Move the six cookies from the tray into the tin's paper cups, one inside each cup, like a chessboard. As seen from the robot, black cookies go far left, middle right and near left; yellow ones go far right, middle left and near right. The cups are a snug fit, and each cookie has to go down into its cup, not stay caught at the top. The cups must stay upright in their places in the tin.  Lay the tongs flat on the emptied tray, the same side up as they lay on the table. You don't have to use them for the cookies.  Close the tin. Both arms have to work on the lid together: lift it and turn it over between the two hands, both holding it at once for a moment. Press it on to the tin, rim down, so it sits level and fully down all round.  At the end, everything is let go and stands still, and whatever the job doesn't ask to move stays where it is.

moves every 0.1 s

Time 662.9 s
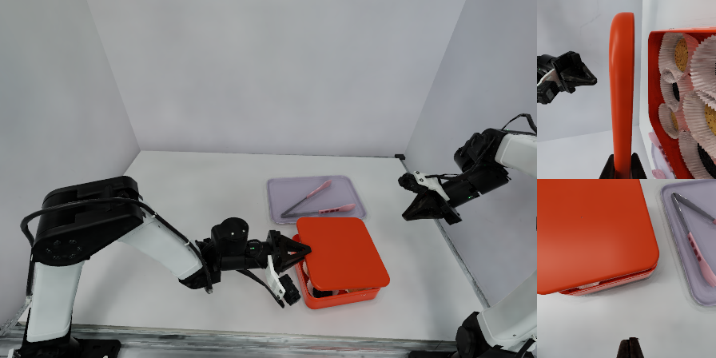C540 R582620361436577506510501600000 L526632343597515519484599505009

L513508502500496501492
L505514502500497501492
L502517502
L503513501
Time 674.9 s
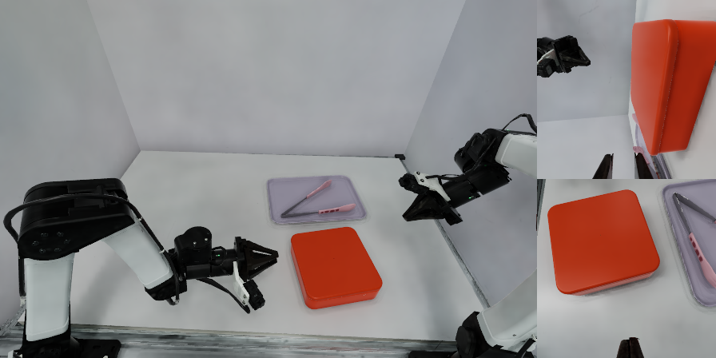C540 R582620360436576505509501600000 L506637343597514522486599497016

hold
hold
hold
hold
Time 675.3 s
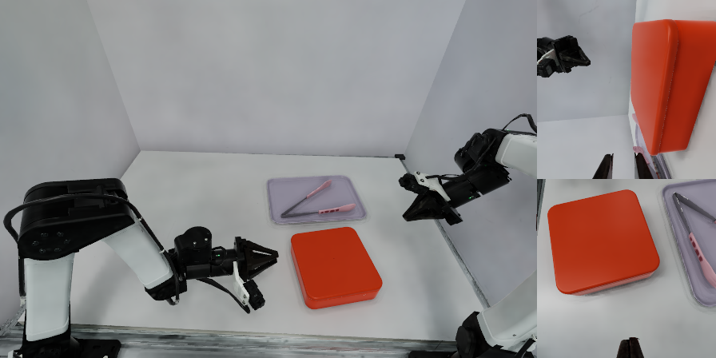C540 R582620360436576505509501600000 L506637343597514522486599497016

hold
hold
hold
hold
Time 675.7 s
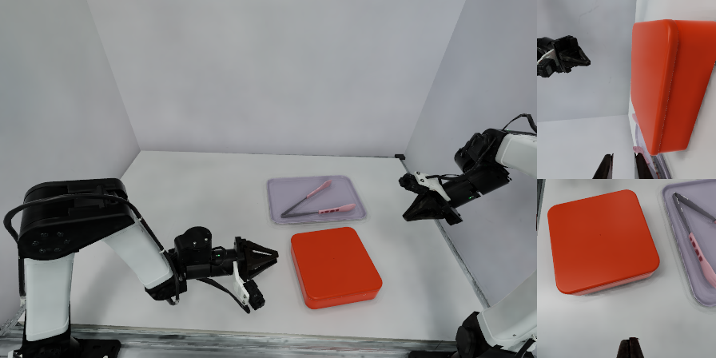C540 R582620360436576505509501600000 L506637343597514522486599497016

hold
hold
hold
hold
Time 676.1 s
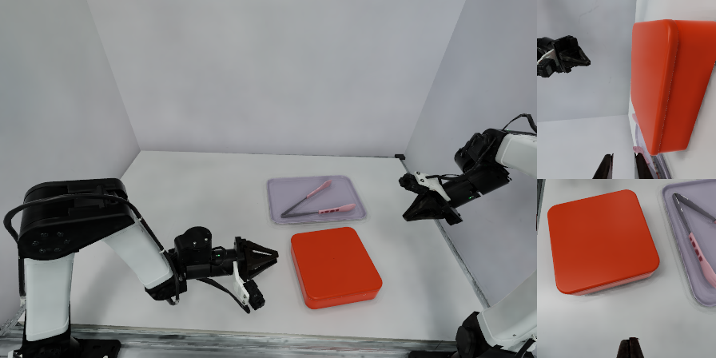C540 R582620360436576505509501600000 L506637343597514522486599497016

done
